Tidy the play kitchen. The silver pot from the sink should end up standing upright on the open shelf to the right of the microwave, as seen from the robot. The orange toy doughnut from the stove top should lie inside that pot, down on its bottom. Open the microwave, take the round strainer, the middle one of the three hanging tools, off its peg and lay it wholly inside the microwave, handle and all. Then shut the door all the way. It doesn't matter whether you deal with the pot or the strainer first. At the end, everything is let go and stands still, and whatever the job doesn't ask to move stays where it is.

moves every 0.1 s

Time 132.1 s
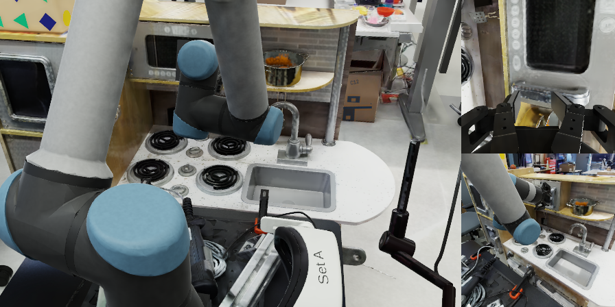C535 R491621516515543589507410542039

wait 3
R499497494500499500510
R498494489500499500510
R497492484501500500510
R496490481501500500510
R496488481
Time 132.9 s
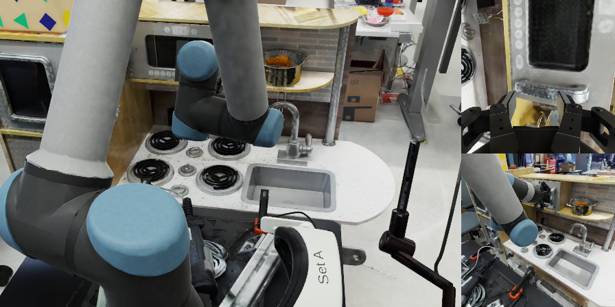C535 R491620513514543589507410542049

R496488481
R497490485
R497490486500500499518
R497491487500500499518
R497491487500500499518
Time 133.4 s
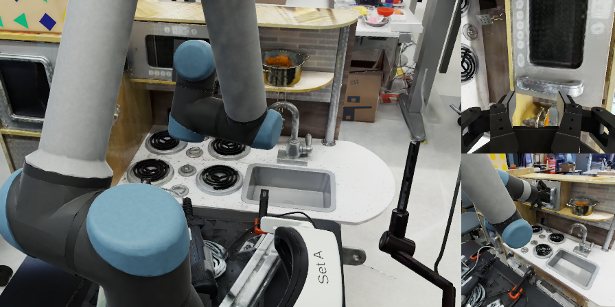C535 R490618509515543589507410542055

R497491488501500500518
R498492488501500500506
R498492489
R498493491
R498493492501500500519
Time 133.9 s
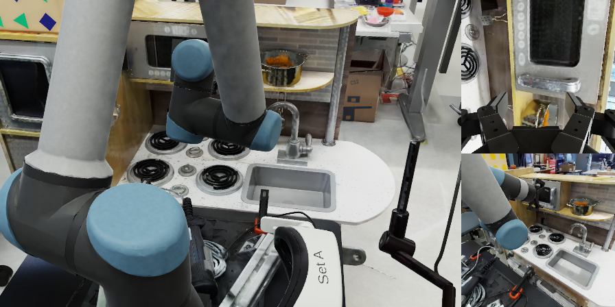C535 R490616505515543589507410542067

R498494492500500500518
R498494493500500500518
R498494493500500500518
R498494494500500500505
R498494494
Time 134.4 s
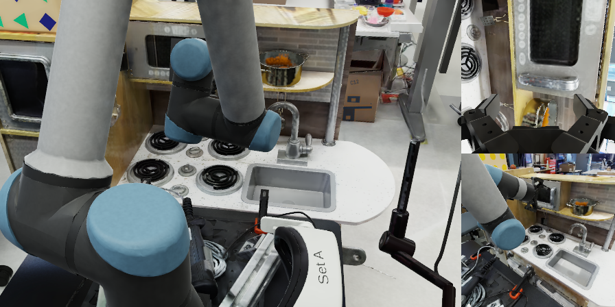C535 R489615504515543589508410542085

R498495494
R498495495
R498496495
R498496495
R498496495
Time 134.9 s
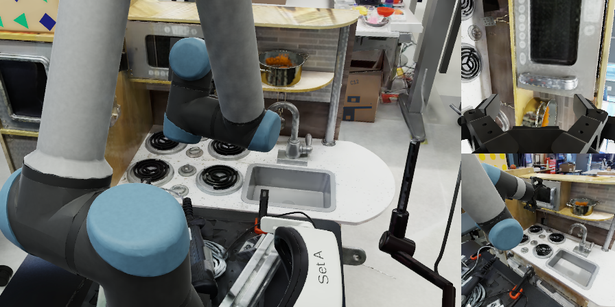C535 R489615502515543589508410542085

R498495495
R498495495
R499495495
R499495495
R499495496
